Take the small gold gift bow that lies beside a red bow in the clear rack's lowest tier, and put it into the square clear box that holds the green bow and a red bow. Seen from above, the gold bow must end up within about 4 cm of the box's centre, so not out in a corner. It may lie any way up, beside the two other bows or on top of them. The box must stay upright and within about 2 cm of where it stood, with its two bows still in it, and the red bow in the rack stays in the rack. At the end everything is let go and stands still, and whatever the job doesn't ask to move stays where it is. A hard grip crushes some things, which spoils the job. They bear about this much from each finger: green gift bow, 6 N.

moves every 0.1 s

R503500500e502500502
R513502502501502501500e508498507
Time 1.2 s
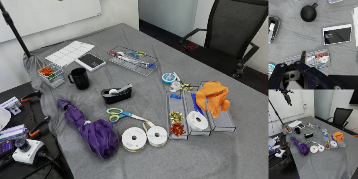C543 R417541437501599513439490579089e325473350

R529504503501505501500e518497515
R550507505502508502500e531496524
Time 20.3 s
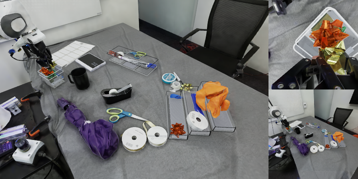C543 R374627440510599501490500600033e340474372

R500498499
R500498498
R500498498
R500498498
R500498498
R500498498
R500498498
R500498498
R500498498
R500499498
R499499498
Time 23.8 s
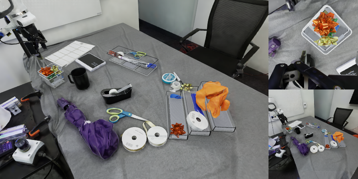C543 R374606439511599501490500600089e326473352

R501499504
R501499503
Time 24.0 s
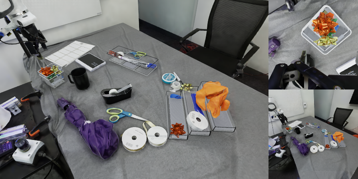C543 R374606440511599501490500600089e326473352

R501499502
hold
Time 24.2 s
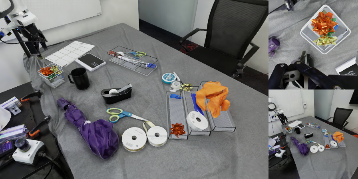C543 R374606440511599501490500600089e326473352

hold
hold
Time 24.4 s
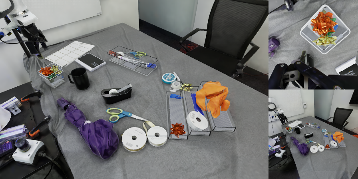C543 R374606440511599501490500600089e326473352

hold
hold
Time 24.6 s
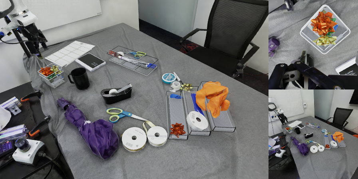C543 R374606440511599501490500600089e326473352

hold
hold
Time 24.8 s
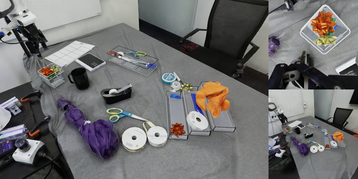C543 R374606440511599501490500600089e326473352

hold
hold
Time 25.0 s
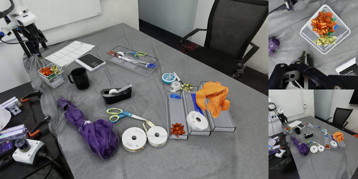C543 R374606440511599501490500600089e326473352

hold
hold
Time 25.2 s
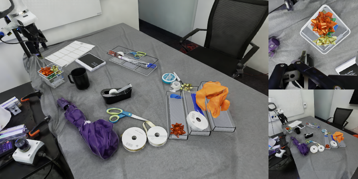C543 R374606440511599501490500600089e326473352

hold
hold
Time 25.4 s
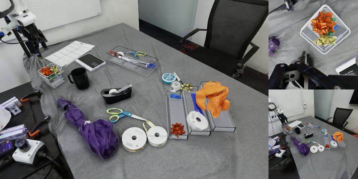C543 R374606440511599501490500600089e326473352

done
